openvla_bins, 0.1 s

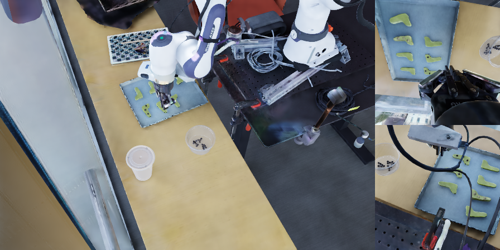R -90 -77 1475, -1 60 80, 52 69 -50, 10. Camera 1241, 0 -58 -82

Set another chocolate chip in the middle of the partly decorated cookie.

140 142 118 128 125 124 31
